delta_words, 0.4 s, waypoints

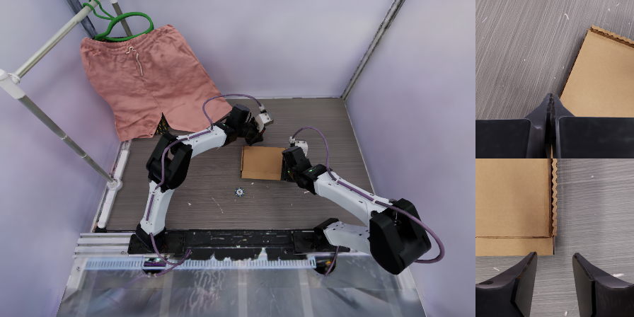R 204 789 376, 5 78 63, 100 0 -7, 35. L 96 766 538, 80 53 29, 33 2 -94, 0. Camera 855, -1 87 49, 100 1 0

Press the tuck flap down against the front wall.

R right 0 tipaway 0 open 1 L right 62 down 17 away 1 tipnear 2 cw 13 tipright 1
